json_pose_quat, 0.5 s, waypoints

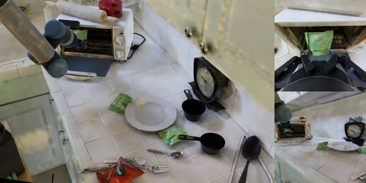R 576 99 112, 63 35 -69, 48 -88 -1, 72. Camera -287 -983 903, 60 50 -62, 63 -78 -1
{"arm": {"position": [0.576, 0.099, 0.112], "rotation": [0.101, -0.890, -0.226, -0.382], "gripper": 0.072}}

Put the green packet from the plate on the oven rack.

{"arm": {"position": [0.612, 0.118, 0.100], "rotation": [0.101, -0.890, -0.226, -0.383], "gripper": 0.032}}
